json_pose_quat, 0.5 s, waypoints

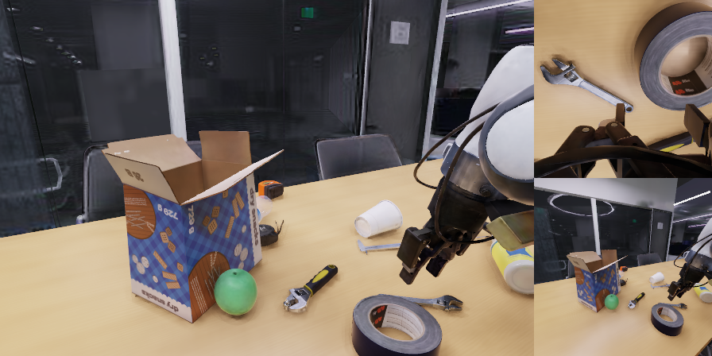R 373 40 109, 28 9 -96, -4 100 8, 60. Camera 62 437 408, 88 -37 -29, -40 -92 -2
{"arm": {"position": [0.373, 0.040, 0.109], "rotation": [0.142, -0.014, 0.989, 0.043], "gripper": 0.060}}

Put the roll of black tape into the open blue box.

{"arm": {"position": [0.364, 0.048, 0.089], "rotation": [0.188, -0.044, 0.981, 0.009]}}
